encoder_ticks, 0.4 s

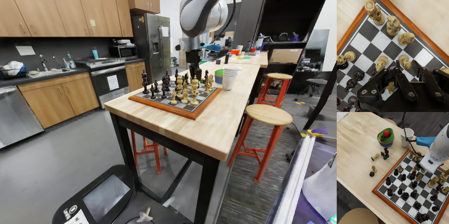R joints -12 6 5 -124 -10 127 -54, 526 -99 68, -9 -12 -99, -79 61 0, 35. Camera 152 424 271, 65 -58 -49, -67 -74 -3
1906,2119,2102,643,1932,3488,1435,35

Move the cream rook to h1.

1915,2027,2108,680,1962,3363,1418,35
